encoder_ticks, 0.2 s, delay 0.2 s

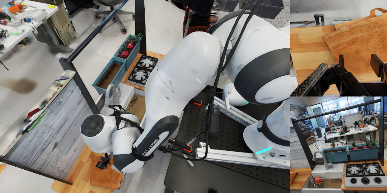R joints 21 50 7 -99 -11 149 35, 578 312 253, 0 1 -100, 1 100 1, 50. Camera 364 426 1021, 22 -52 -83, -92 -39 0
2283,2614,2132,925,1918,3739,2450,50

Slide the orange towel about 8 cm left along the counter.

2320,2736,2123,1075,1916,3705,2469,50
